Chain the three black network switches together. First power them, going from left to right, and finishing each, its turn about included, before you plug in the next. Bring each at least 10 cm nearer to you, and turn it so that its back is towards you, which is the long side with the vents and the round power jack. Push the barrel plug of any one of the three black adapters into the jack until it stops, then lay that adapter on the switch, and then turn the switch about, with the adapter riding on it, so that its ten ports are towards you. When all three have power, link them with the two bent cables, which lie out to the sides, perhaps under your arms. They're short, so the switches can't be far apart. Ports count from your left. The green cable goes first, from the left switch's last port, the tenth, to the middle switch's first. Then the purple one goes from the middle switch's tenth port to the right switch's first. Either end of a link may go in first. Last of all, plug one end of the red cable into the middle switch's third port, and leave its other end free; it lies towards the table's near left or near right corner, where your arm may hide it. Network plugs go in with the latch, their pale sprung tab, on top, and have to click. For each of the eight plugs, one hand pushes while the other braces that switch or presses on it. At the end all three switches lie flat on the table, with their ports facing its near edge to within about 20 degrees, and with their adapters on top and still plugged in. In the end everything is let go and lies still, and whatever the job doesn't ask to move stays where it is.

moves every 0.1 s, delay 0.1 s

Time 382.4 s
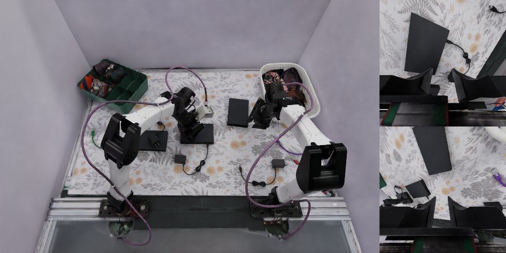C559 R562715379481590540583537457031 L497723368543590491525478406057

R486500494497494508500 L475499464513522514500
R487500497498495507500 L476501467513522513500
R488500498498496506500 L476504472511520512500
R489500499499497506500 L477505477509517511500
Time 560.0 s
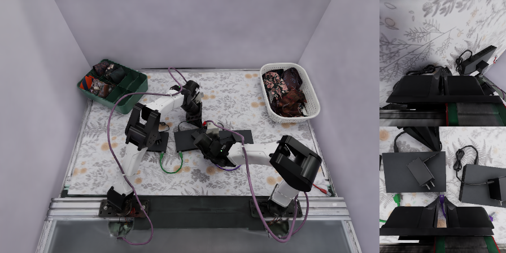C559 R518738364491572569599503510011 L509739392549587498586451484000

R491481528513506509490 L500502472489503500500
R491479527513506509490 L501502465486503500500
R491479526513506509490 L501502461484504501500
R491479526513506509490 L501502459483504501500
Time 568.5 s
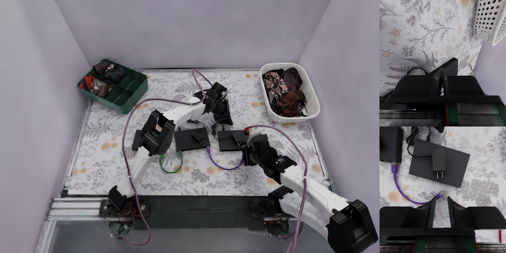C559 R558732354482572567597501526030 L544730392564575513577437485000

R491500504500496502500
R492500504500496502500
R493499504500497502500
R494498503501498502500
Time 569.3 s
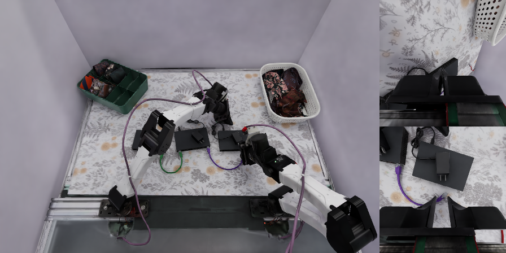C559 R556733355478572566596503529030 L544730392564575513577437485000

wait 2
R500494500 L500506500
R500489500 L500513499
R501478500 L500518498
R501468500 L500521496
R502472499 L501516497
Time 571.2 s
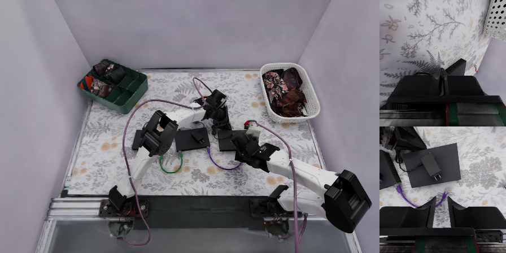C559 R556731352513578561597503475030 L544739389564576513577438486000

R516504498507533495500 L500496502
R516503498509532495500 L500496501
R516500498508525495500 L500496501
R516496499507518495500 L500496501
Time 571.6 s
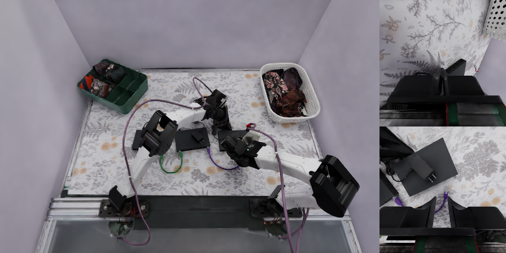C559 R556734351529576558587504451030 L544739389564576513577438486000

R516493499505511495500 L500496501
R514492500504507494500 L500496501
R513494499502505494500 L500496501
R513494499502504493500 L500496501
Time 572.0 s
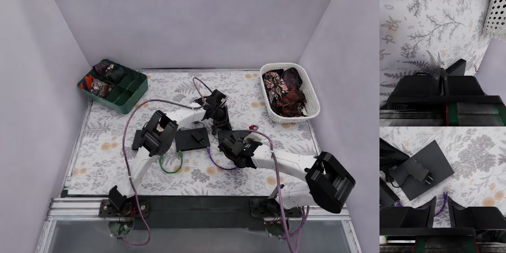C559 R557734351533575558583506445030 L544739389564576513577438486000

R512495499501502494500 L500496501
R510498498500501494500 L500497501
R507499498500500496500 L500497501
R503500499 L500497501
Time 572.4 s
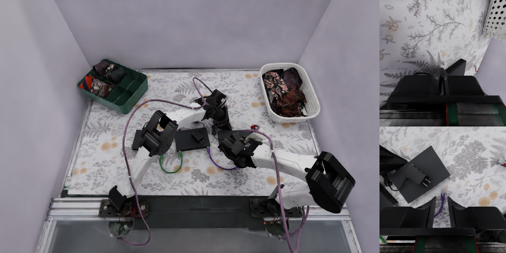C559 R560732351538572558582503443030 L544739389564576513577438486000

L500497501
L500497501
L500497501
L500497501
L500497501
L500497500
L500497500
L500497500
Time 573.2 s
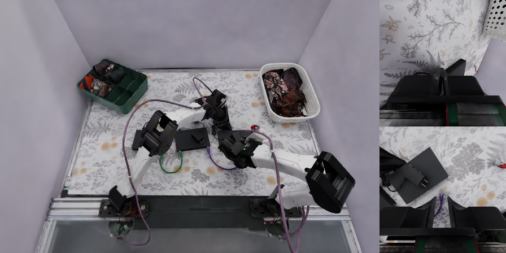C559 R561732351538572558582502443030 L544738389564576513577437486000

hold
hold
L500502499
L500502499
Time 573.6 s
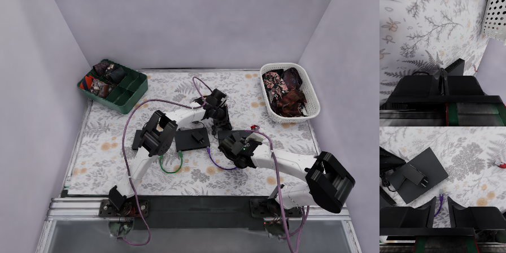C559 R561732351538572558582502443030 L544738390564575513576437485000

hold
hold
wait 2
R500507499
R500512498
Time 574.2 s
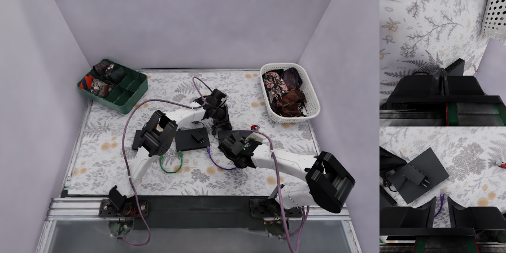C559 R560732351538572559582503443030 L544738390564575513576437485000

R500515498
R501516497499501500500
R501512498
R500511498
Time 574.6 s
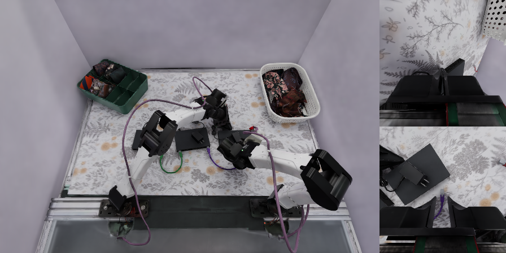C559 R560735351538572558583502444030 L544738390564575513576437485000

R501512497
R502513497
R503513497
R502510498
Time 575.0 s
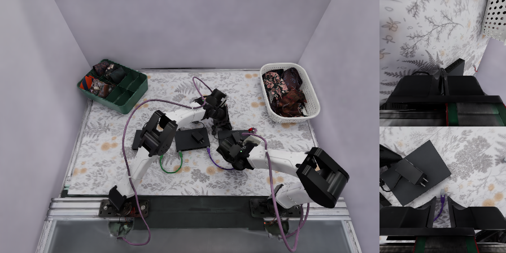C559 R560738351538572558583502444030 L544738390564575513576437485000

R502506498
R502504498
R503504497
R503504497
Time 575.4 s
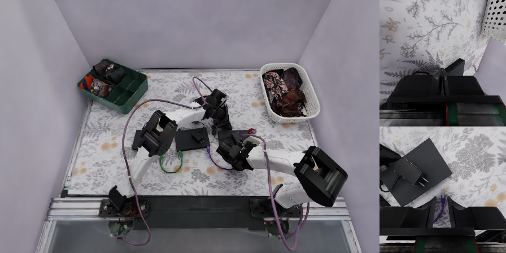C559 R559739352538572559583503444030 L544738390564575513576437485000

R503504497
R503503497
R502502498
R501501499
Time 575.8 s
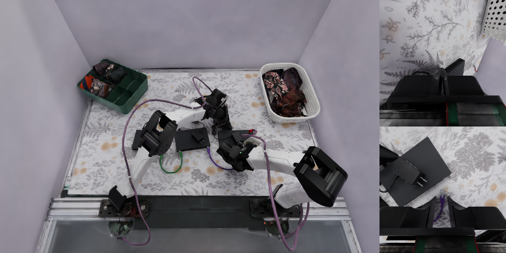C559 R560740351538572558582503443030 L544738390564575513576437485000

hold
hold
hold
R500500500499500500470
R500500500499500500470
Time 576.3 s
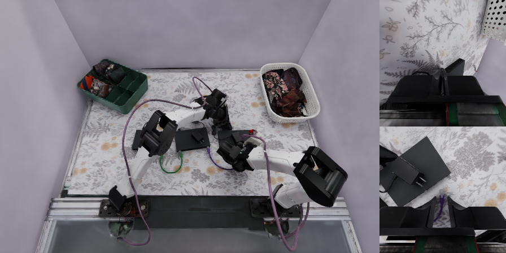C559 R560740351538572558582503443020 L544738390564575513576437485000

R500500500499500500480
R500500499499500500489
R499500499499499500489
R500500499499499500489
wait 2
R497489499
R495479499
R486478499499491501490
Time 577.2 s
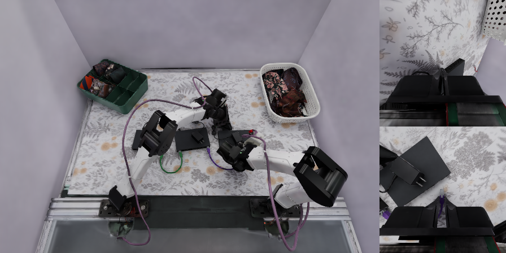C559 R560739350538573557582502443011 L544738390564575513576437485000

R478480500499485502490
R471486499500478502490
R467491499500475501490
R462492501501473501490
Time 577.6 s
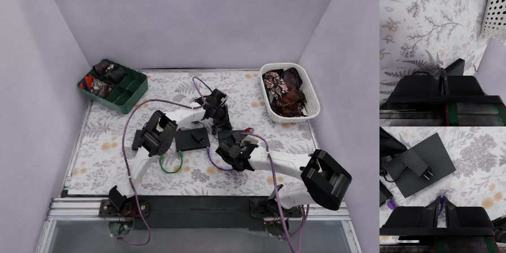C559 R554736349529575560590500456011 L544738390564575513576437485000

R460493502503473502490
R460495502504473502490
R463497503506475503490
R470498503506480503490
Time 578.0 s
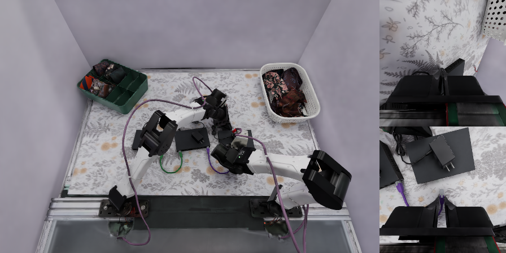C559 R544737349514575564598499480011 L544738390564575513576437485000

R474499508506484503490
R477497512506487504490
R478498514505489504490
R483498511504493504490
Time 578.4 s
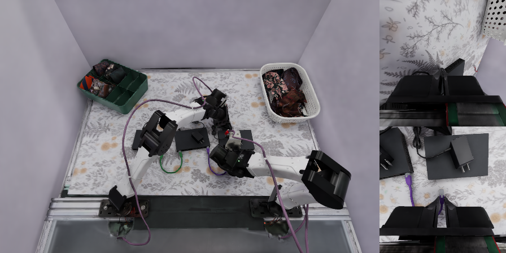C559 R539737350505574567600499494011 L544738390564575513576437485000

R486499512504495504490
R490498513504498504490
R491498515504499504490
R492499516503500504490
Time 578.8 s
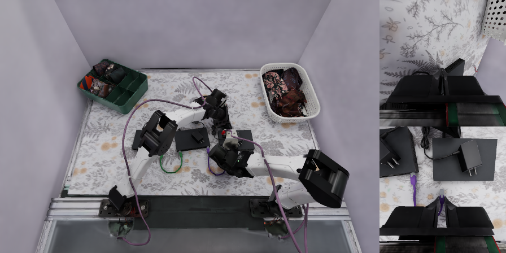C559 R538738352502574568600499498011 L544738390564575513576437485000

R492498514503500504490
R491496512504499504490
R490494510504499504490
R490494509504499505490
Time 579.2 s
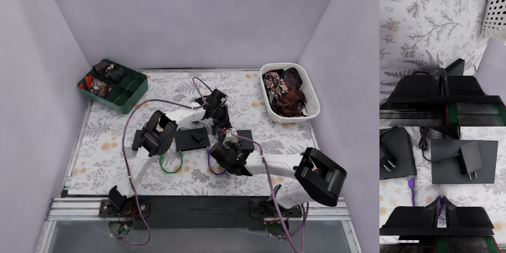C559 R538739353502574567600498498011 L544738390564575513576437485000

R491494509504500505490
R491494509504500505490
R492495508503501504490
R494496505503501503490
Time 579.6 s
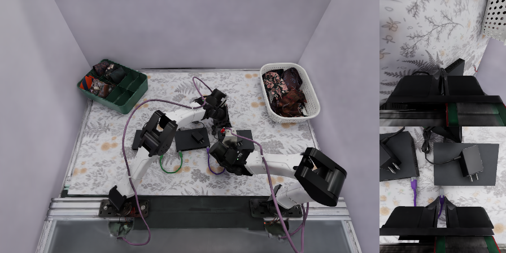C559 R536738355500573569600501499011 L544738390564575513576437485000

R496497503
R497497502
R499498502
R500498501
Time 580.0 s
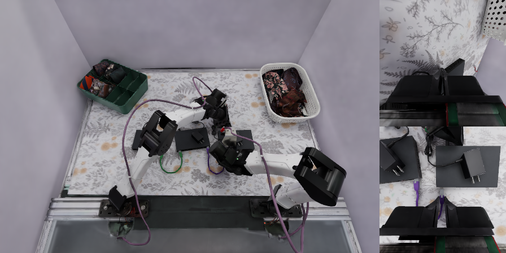C559 R536738355499572569600502499011 L544738390564575513576437485000

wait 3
R501499503 L500501498
R500499505 L501502496
R500499507 L501502497
R499499508 L501502497
R499498507 L502499499
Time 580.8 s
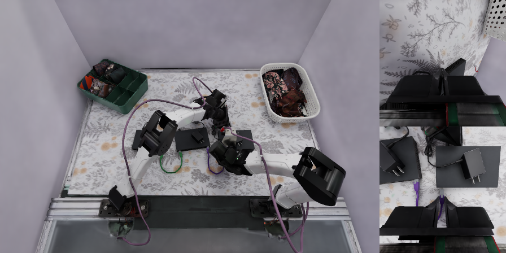C559 R536739356500572569600502498011 L544738389564576513577438486000

R497497506 L502499499
R495493511503500502490 L502499498
R493490518506501503490 L502499498
R492487523508502504490 L502500493499501500500
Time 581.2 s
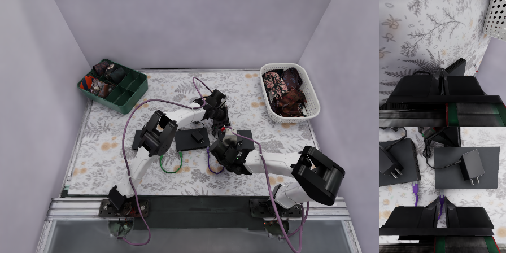C559 R536739357500572570600503497011 L543739389564576513577438486000

R491484527510503505490 L503500489498502500500
R490481530512504506490 L503502481495503500500
R489477533513505507490 L503504474492505501500
R489476532514505507490 L501505469490506502500
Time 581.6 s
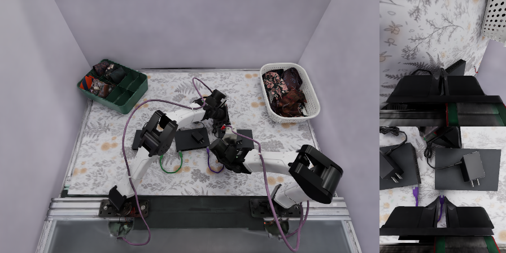C559 R536739359501571571600503496011 L544738391565574516576437485000

R489474533514505507490 L500506465488506503500
R489474531514505507490 L500507465488506503500
R489474530514505507490 L499507465488506503500
R490474530513505507490 L499507464488506504500
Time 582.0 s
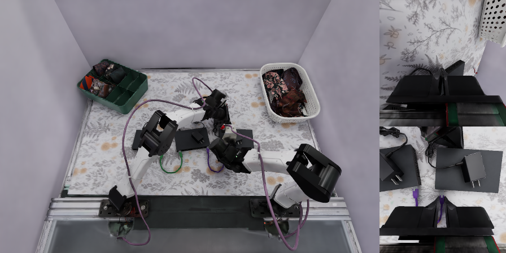C559 R536739360500570571600503496011 L545738392566573517575436484000

R490473529513505507490 L498508464488506504500
R490473529513505507490 L498508464487506504500
R490474529513505507490 L498508464487506504500
R492478522510504505490 L497505474491504504500
R493482517507502504490 L496503482493503503500
R494484513505501503490 L496502488495501503500
R494485511504501502490 L496502490496501503500
R496488507502500501490 L495502489495501503500
R497490504501499501490 L495502488495501503500
R497492502500499500490 L496502488495501503500
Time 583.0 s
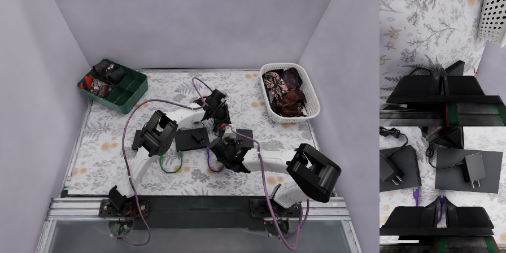C559 R536739360501570571600503496011 L545738392566573517575436484000

R498493499498498500490 L495502488495501503500
R498494498498498500490 L495502488495501503500
R498495498498498500490 L495502491495501503500
R498495498 L495502495496501503500
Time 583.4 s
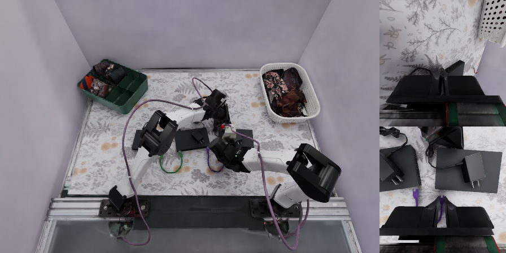C559 R536739360501571570600502496011 L545738391566573517575436485000

R498494499 L496501497496501503500
R497494500 L497501498497502502500
R497493500 L498501498497502501500
R497493501 L499503499
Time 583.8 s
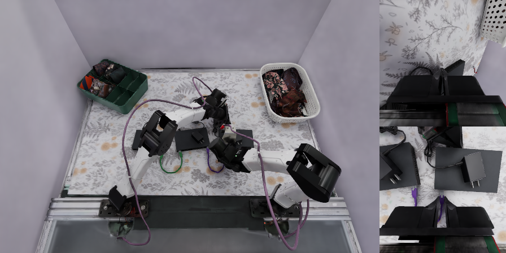C559 R536740359501572570600501497011 L544737391564575516576437486000

R497493501 L499503499
R497494501 L499503500
R497495501 L500503500
R497497502 L500503500
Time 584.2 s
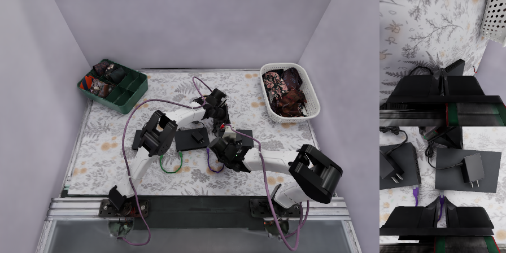C559 R536738359500572569600502498011 L544737390564575514577437486000

R498498502 L501504500
R498499502 L500505501
R498499502 L500505501
R498499502 L500505501
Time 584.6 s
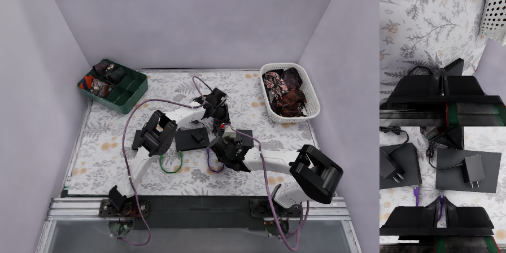C559 R536738359500572569600502498011 L544737390565575513576436486000

R499499502 L500504501
R499499502 L499503501
R499499502 L499502501
R499499502
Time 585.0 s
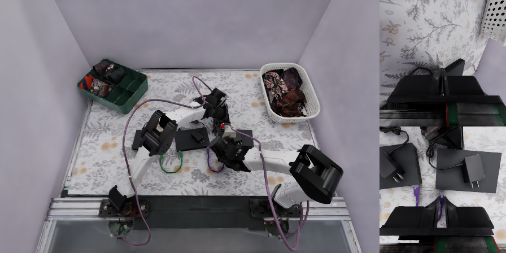C559 R535738359500572569600502498011 L544738390565575513576436486000

R499499501 L499502501
R499499501 L499502501
R499499501 L499502501
R499499501
R499499501
L499502501
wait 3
R502501499
R502501499
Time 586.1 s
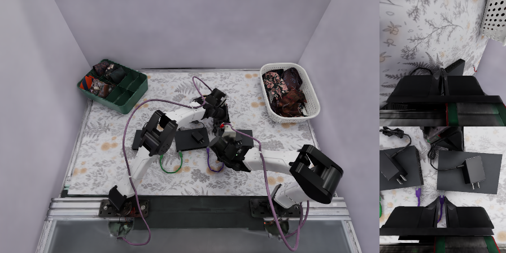C559 R535738360499572570600503498011 L544738390565575513576436485000

R502501499
R502501499
R502501499
R500496508503502501490 L504500499
R498492517507504503490 L509500499
R497488524510505504490 L509502490497501501500
R495484530512506506490 L510503479494504501500
R496483532513507505490 L509503469491505502500
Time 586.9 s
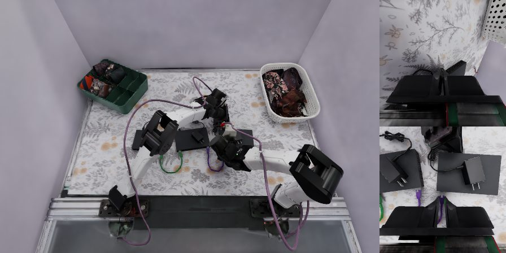C559 R535737361499570571600505497011 L545739392565575514576437485000

R495481535515508506490 L509505460488507503500
R495480533515508506490 L509506458486508503500
R496480531514507506490 L508506455485509503500
R496479529514507506490 L508507454485509503500
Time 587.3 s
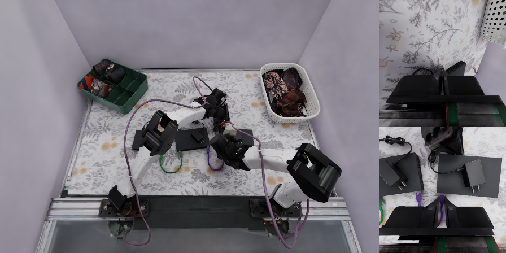C559 R535737363499570572600505497011 L545739392565575515576437485000

R496479528514507505490 L507507454486508503500
R496479528513507506490 L507507454486508503500
R496479528513507506490 L507507454486508503500
R496479528513507506490 L507507454486508503500
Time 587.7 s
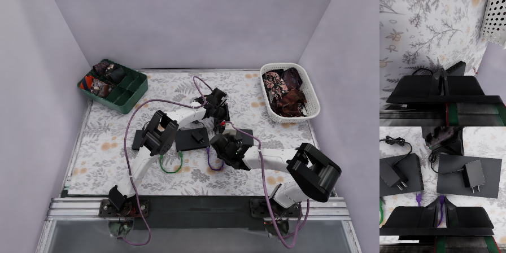C559 R535737363499570572600505497011 L545739392565575515576437485000

R496479527513507506490 L507507454486509503500
R496483522510506505490 L506504467490506502500
R497486517508504503490 L506501477493504501500
R497489514506503503490 L506499484496502501500
R497490512505503502490 L506498489497501500500
R498493507503502501490 L506498490
R499495503501501500490 L505498490498501501500
R499497500499500500490 L505498491
R500499498498499499490 L505498492
R500500496497499499490 L505497493
R500500495497499499490 L505497493
R500500496 L506496497
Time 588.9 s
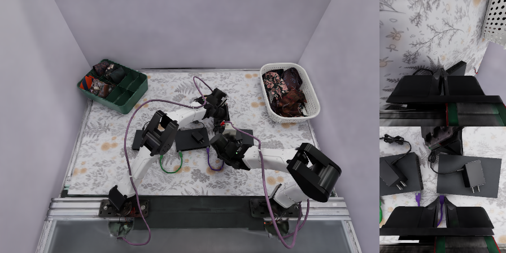C559 R535737363499570571600504497011 L545739392564575514577437486000

R499500496 L506496500
R499500497 L506496501
R499500496 L506496501
R499500496 L504496500
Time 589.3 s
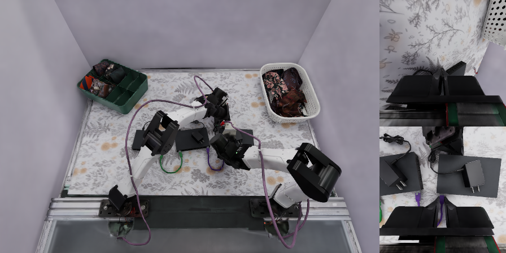C559 R535737363500571571600503497011 L545739392564576513577438486000

R499500497 L504496500
R499500497 L504496500
L504496500
L504495500
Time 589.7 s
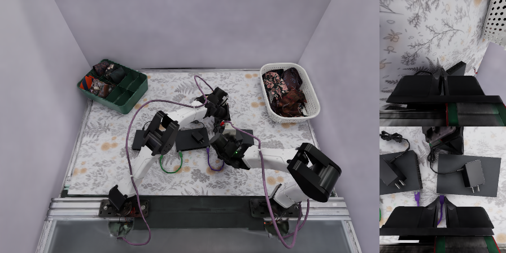C559 R536738362500572570600502497011 L546739392564576513577438487000

L503496499
L503496499
L503496500
L503496500
L503496500
L502496500
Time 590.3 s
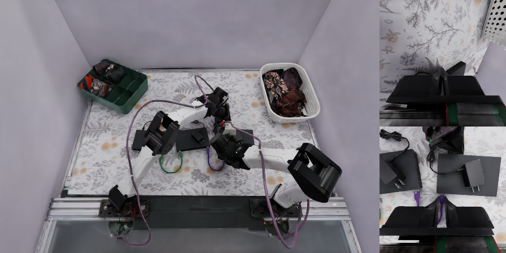C559 R536738362500572569600502498011 L546739392563576512577438486000

L501496502
L500496503
L500496503
L500496503
L500496503
L500496502
L500497502
L500497502
L500497502
L500497502
L501497501
L501497501
L501497500
R500500501 L501498498
R500501500 L502498494
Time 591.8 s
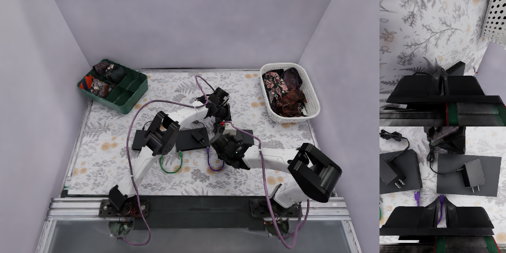C559 R536738362500572569600503497011 L547739392564576512577438486000

L501498494
L500499495
R499497507503502501490 L500498494
R499493515507504503490 L499498493
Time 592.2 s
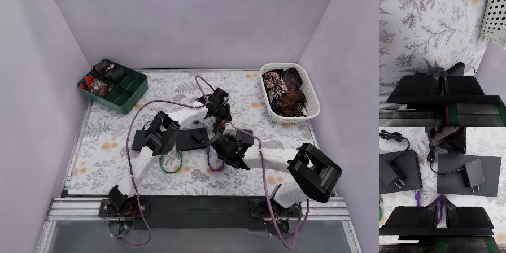C559 R535738362500572569600503497011 L547739392565575513576437485000

R498490520509505504490 L500500484497501501500
R497487524512506504490 L500503474493503502500
R499487524512507503490 L500505465490505503500
R499484528514508504490 L500507457487507504500
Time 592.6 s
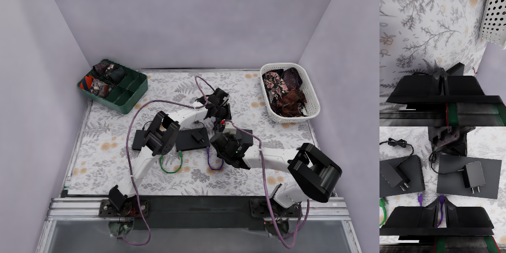C559 R534736364498570571600506497011 L547739393565574514576436484000

R500485527513508503490 L500508454486507504500
R500485526513508503490 L499509452485508505500
R500485526513507503490 L499509452485507505500
R500486525513507503490 L500509452485507505500
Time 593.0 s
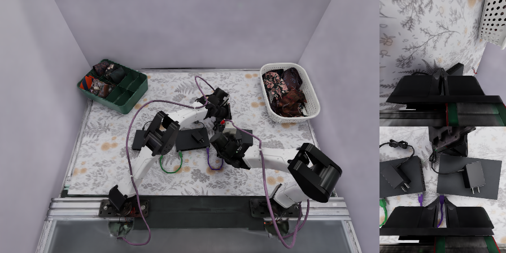C559 R534736364498570572600507497011 L547739393566574515575436484000

R501486525513508503490 L500509452485507505500
R500485525513508503490 L499509452485507505500
R500485525513507503490 L500509452485507505500
R501485525513508503490 L500509452485507505500
R501490520510506501490 L499506465489505504500
R502493515508504500490 L498504475492503503500
R502495511506503500490 L498502483495501503500
R502497510505503499490 L497501486496500503500
R503499505502502498490 L497501487496500503500
R504502501500501497490 L497501488496500503500
R504503498499500497490 L497500489497500502500
R505505496498499496490 L497500490497500502500
R505506493497499496490 L497500491497499502500
R505507493496499496490 L497499491497499502500
R506507493496499496490 L497499494497499502500
R507506494496499496490 L498499497497499502500
R507506494496499496490 L498499498498500502500
R506506494497499496490 L498499498498500502500
R505506493497499496490 L498501498498499502500
R505505494497499496490 L497504497497499502500
